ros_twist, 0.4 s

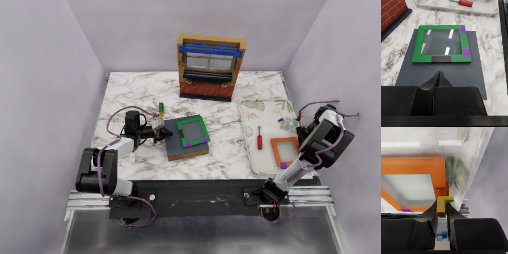R 211 -512 48, -1 2 -100, 2 -100 -2, 12. L 280 131 106, 24 -94 -24, -97 -25 0, 0. Camera -167 47 949, 50 -1 -87, -2 -100 0

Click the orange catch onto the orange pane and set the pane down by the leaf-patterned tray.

right_twist: {linear: {x: -0.001, y: 0.001, z: -0.019}, angular: {x: 0.02, y: 0.02, z: 0.00}}
right_gripper: {position: 0.000}
left_twist: {linear: {x: 0.000, y: 0.000, z: 0.000}, angular: {x: 0.00, y: 0.00, z: 0.00}}
left_gripper: {position: 0.000}
